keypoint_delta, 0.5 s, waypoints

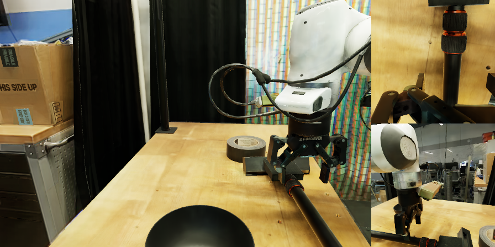R 238 284 457, 0 100 0, 100 0 -5, 79. Camera 360, -1 30 95, 100 4 0

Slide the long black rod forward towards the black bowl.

R501552503519500499484499501
